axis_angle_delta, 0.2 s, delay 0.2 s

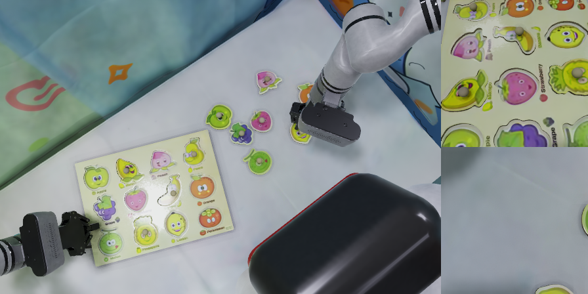R 205 -213 32, -10 17 -98, 84 54 0, 23. L 307 271 18, -10 -49 -87, -90 42 -13, 0. Camera 164 45 864, 14 -10 -99, -61 -80 0

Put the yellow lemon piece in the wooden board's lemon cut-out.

right position: -0.5 0.8 -1.6; rotation: 0.45 0.08 0.89 0.8; gripper: 2.4
left position: 0.0 0.0 0.0
